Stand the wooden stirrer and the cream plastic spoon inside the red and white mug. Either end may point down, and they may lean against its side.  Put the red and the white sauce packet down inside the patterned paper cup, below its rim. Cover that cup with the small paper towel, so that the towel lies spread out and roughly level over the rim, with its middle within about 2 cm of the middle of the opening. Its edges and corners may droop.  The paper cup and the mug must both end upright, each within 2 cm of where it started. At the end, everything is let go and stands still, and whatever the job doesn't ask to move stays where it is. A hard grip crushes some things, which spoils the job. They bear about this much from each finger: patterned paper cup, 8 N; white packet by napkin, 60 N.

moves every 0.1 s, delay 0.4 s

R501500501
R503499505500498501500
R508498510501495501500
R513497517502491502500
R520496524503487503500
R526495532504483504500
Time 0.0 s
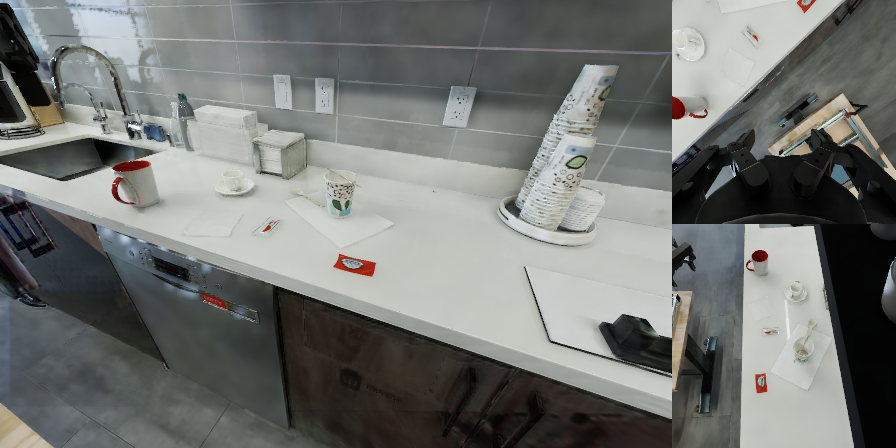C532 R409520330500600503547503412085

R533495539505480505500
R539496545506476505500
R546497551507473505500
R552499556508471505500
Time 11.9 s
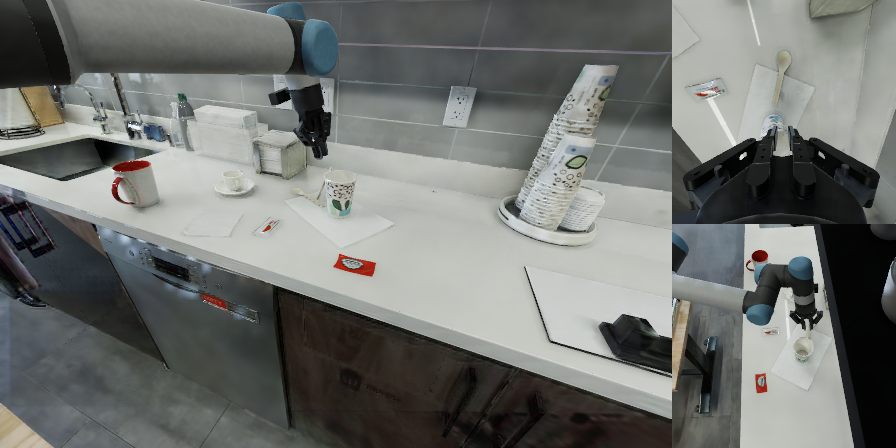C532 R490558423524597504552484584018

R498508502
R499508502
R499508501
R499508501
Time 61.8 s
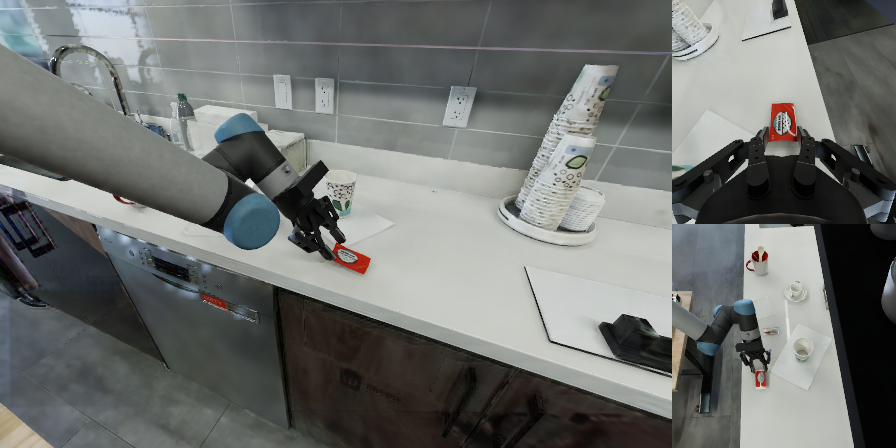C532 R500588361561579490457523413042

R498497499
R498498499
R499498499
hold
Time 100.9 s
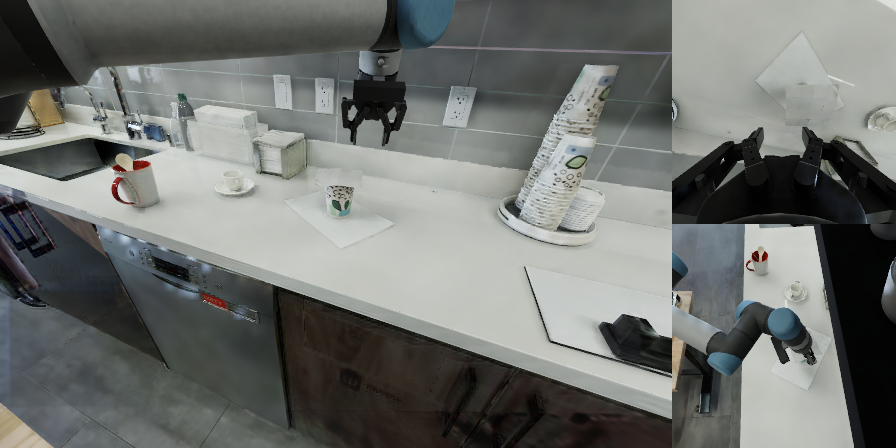C532 R519545408502594534400500506059

hold
hold
hold
hold
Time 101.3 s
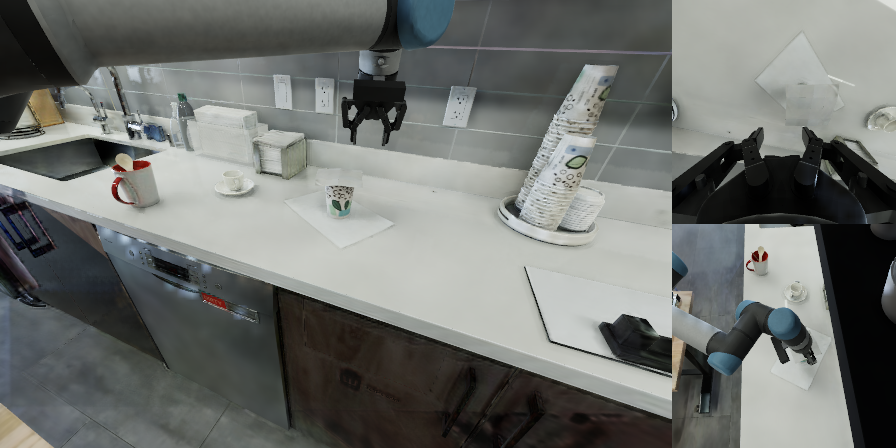C532 R519545408502594534400500506059

hold
hold
hold
hold
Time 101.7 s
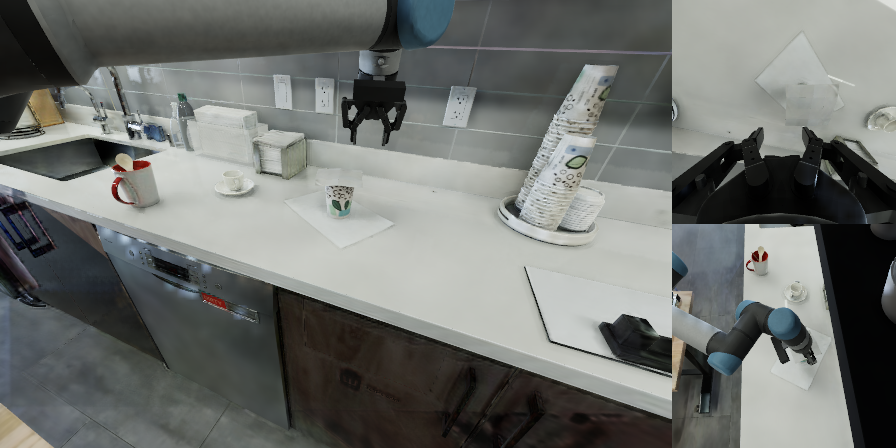C532 R519545408502594534400500506059

hold
hold
hold
hold
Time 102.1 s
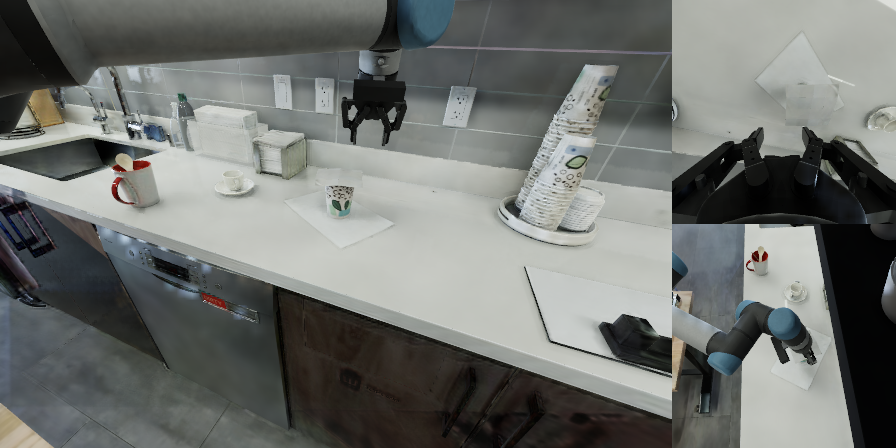C532 R519545408502594534400500506059

done
